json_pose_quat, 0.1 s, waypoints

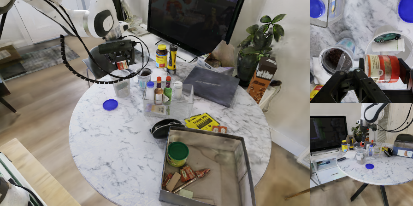R 688 145 218, 17 -4 -99, -66 74 -14, 54. Camera 130 -475 736, 58 42 -70, 60 -80 0
{"arm": {"position": [0.688, 0.145, 0.218], "rotation": [0.070, -0.356, 0.931, -0.050], "gripper": 0.054}}

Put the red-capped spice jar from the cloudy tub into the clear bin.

{"arm": {"position": [0.670, 0.071, 0.238], "rotation": [0.051, -0.337, 0.938, -0.056], "gripper": 0.015}}
